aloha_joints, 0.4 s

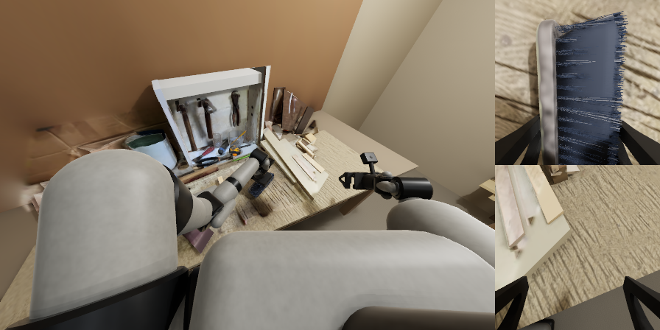R joints 27 31 40 -139 23 69 -25, 448 -395 155, 70 1 -71, 0 -100 -1, 89. L joints -18 1 -34 -81 1 76 -15, 528 -10 29, 20 -18 -96, -64 -77 2, 58. Torso joints 680. Base. Camera 63 63 646, 70 0 -72, 0 -100 -1
[-0.306, 0.009, -0.600, -1.419, 0.012, 1.318, -0.261, 0.64, 0.469, 0.538, 0.690, -2.423, 0.403, 1.200, -0.432, 0.99, 0.680, 0.000, 0.000, 0.000]

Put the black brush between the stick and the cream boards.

[-0.307, 0.004, -0.601, -1.402, 0.009, 1.304, -0.261, 1.00, 0.469, 0.538, 0.690, -2.423, 0.403, 1.200, -0.432, 1.00, 0.680, 0.000, 0.000, 0.000]
